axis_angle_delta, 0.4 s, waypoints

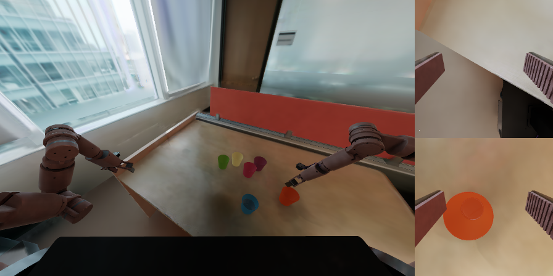R 395 -437 132, 27 8 -96, 44 -90 4, 81. L 439 437 161, 29 -2 -96, 1 -100 2, 81. Base. Camera 56 2 675, 79 0 -61, 0 -100 0

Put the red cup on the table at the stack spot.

right position: -4.9 -3.2 -0.2; rotation: 0.32 0.24 -0.92 25.4
left position: 0.0 0.0 0.0; rotation: -0.22 -0.77 0.59 0.1
base: 0.0 0.0 0.0
